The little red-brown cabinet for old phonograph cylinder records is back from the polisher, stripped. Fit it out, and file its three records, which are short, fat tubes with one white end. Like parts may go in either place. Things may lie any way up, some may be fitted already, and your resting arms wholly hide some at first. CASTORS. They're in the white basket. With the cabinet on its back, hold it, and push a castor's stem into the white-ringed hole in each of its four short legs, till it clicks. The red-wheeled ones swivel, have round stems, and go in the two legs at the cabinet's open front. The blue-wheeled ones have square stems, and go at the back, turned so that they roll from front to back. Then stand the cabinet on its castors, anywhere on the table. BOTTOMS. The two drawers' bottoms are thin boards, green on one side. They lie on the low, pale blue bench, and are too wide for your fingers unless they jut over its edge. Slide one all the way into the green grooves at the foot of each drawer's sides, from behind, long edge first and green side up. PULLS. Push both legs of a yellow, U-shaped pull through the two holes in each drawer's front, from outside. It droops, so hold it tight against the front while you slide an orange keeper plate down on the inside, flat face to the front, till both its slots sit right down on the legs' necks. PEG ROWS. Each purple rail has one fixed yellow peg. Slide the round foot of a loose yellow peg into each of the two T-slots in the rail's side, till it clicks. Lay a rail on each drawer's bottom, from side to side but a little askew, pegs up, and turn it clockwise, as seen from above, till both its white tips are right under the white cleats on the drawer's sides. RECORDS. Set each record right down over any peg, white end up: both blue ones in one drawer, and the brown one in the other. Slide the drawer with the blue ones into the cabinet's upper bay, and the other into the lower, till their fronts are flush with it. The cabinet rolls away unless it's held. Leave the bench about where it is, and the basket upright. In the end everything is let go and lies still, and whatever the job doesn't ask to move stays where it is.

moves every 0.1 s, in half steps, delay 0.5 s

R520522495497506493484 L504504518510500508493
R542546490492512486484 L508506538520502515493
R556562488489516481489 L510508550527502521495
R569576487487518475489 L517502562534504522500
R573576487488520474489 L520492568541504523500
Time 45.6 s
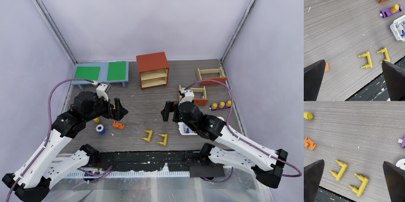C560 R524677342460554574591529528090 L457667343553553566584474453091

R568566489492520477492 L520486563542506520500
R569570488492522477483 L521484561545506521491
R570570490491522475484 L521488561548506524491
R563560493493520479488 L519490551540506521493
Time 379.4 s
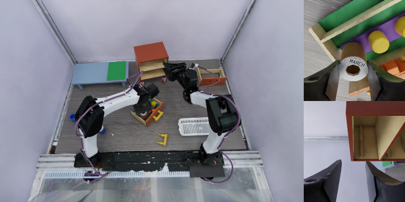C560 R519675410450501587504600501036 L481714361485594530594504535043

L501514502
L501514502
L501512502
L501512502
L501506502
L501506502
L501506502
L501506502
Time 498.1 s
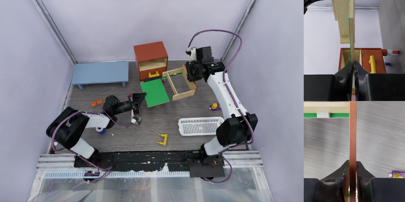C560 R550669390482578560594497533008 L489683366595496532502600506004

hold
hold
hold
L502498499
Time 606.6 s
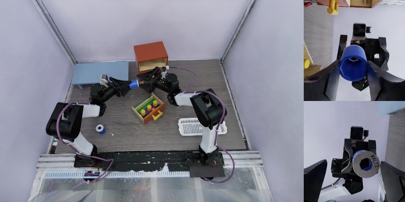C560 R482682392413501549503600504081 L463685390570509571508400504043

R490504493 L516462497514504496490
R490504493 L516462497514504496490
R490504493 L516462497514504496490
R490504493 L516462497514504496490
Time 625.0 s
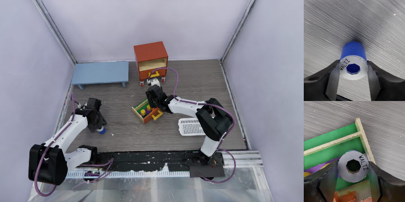C560 R503710380477568569592493538043 L417720339478595524584505554043

hold
hold
R498500501500498500514
R500500500499498498514
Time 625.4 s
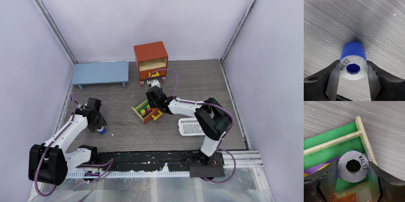C560 R503713380477568569592493538043 L417720339478595524584505554043

R500502500499498498513
hold
hold
hold
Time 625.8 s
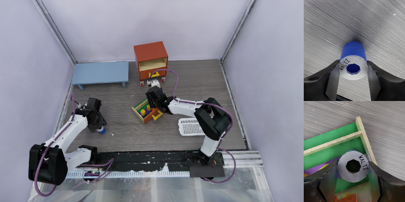C560 R503713380477568569592493538043 L417720339478595524584505554043

hold
R501490497 L498474490496498502490
R503480497499500498500 L496448482492498501490
R506470493497502499500 L497424464488498503490
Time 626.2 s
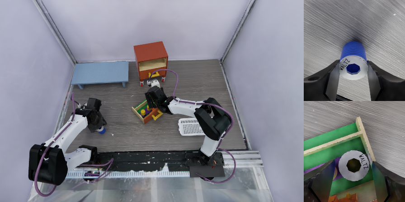C560 R503713380477568569592493538056 L417720339478595524584505554043

R507462492497502497500 L500406456486498504490
R503458497 L500426461490498502490
R499442498 L512428464495500502490
R499430498 L525426473503500501490
R499426498503500503500 L533422485509502500490
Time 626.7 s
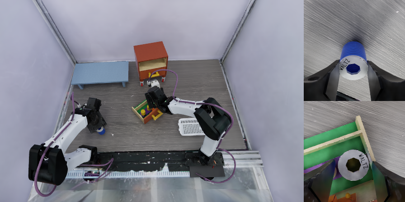C560 R503713380477569569592492538056 L417718337478595521584507554043

R499418503504500505500 L546430505513500501490
R499418503504498505500 L555450519512498501490
R502420504504498505500 L568462529510500502490
R503434501 L549470526509496500490
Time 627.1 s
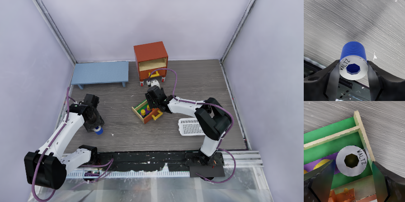C560 R504712379480572566592490539056 L418708334478596519584509553043

R504426509505494506506 L553472531509498500490
R503418516506490508506 L561474538511500500490
R502408523507486510500 L573476544510506502490
R504392533510484513505 L582480546509508500490
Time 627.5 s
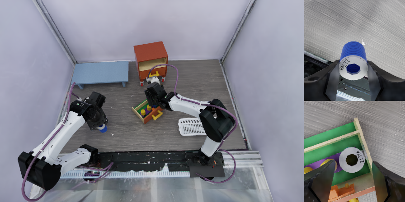C560 R503705379479571567592490539056 L427700335481595524588505548043

R503384536512480512505 L581478549511508500490
R504384533512478512500 L581476549513508499490
R504382533512478512506 L581476549513508499490
R503384531512478512506 L581478547511508500490
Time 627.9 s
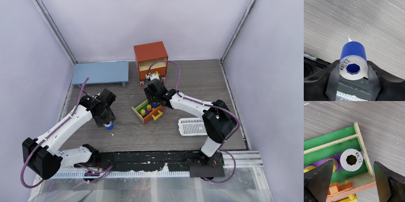C560 R503699381477570567591491541061 L436699338482595524589506545043

R503384531512478512500 L579478548509506500490
R502386534513480514505 L575478549509506500490
R502394534513480514500 L571480549509506500490
R501404537512480512500 L566478549509506500490
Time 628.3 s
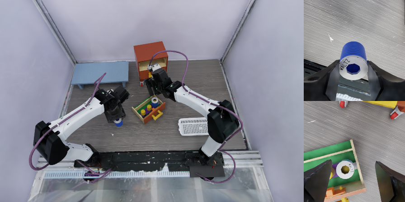C560 R504687388469566568588493546067 L449699344483595525592507538043

R497430528509482509500 L553478540509504500490
R499442536509480509500 L552478542509504500490
R502446543509478511500 L554480546509504500490
R503436556513476514500 L561478556509506500490
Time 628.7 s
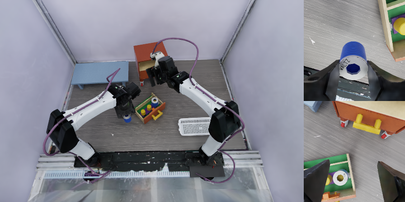C560 R506671396461559571585494552074 L461699350484595526594507533043

R503442545512480512500 L546482543507506501490
R503454549515476513500 L535488533506506504490
R501464556517472514500 L529492524506504504490
R501464570521470517500 L533492529505504502490
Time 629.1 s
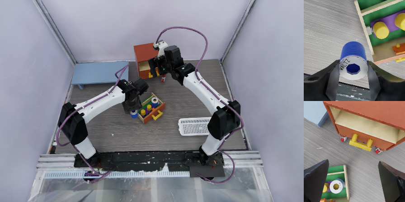C560 R507661403454552572582495557076 L470699357486595527595505530043

R500466559520476515500 L528492523505504502490
R501464550521478512500 L517498512505504502490
R494460536521478512500 L509498505505504502490
R490454535521478512500 L505498502507502501490
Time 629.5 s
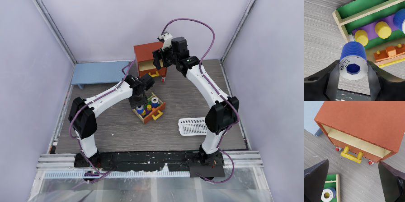C560 R510656412447547571579497562076 L477700364487595529596504529043

R493460534518482511500 L504504500505502502490
R498466529516486510500 L502508499
R500470524513488509500 L501506497
R497468519512488508500 L501504497
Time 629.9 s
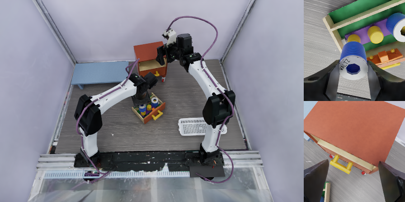C560 R514658422440542568574498567076 L480702367487595528596505529043

R497464517514488507500 L501504497
R497466517514488507500 L501504497
R498468516512490508500 L501504497
R499470512510492507500
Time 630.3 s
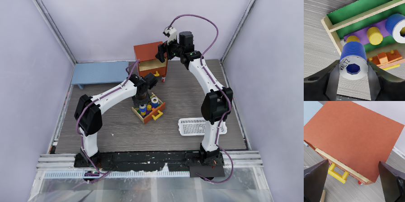C560 R513658428434536566570497571076 L480703367487595529596504529043

R498470505509492505500
R496470502509494505500
R496468500509494505500 L501496497
R496470500509494505500 L501496497
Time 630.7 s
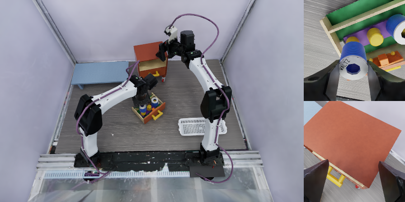C560 R514657430432534565568496573076 L480704367487595529596504529043

R497472499509494505500
R497474499506496504500 L497498499
R500478500505498502500 L496498500
R500484500 L497498499
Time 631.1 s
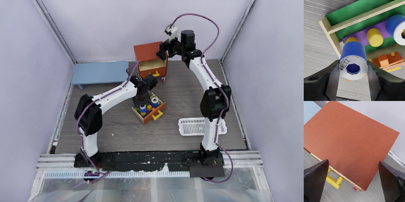C560 R514657432431532565567496574076 L481705367488595529596504528043

R499494498
hold
R502504499
R502504499
